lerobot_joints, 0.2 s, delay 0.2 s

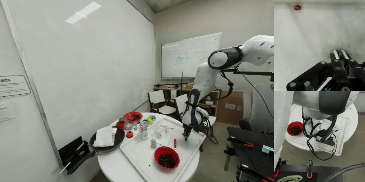R joints -25 55 -1 -122 11 177 -17, 438 -227 20, 0 0 -100, 31 95 0, 5. Camera 403 562 654, 53 -81 -24, -84 -53 -7
{"j1.pos": -25.0, "j2.pos": 55.0, "j3.pos": -0.7, "j4.pos": -121.6, "j5.pos": 10.7, "j6.pos": 176.6, "j7.pos": -17.3, "grip.pos": 6}

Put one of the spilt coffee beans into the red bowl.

{"j1.pos": -9.9, "j2.pos": 44.4, "j3.pos": -2.3, "j4.pos": -129.1, "j5.pos": 13.8, "j6.pos": 173.1, "j7.pos": -6.3, "grip.pos": 0}
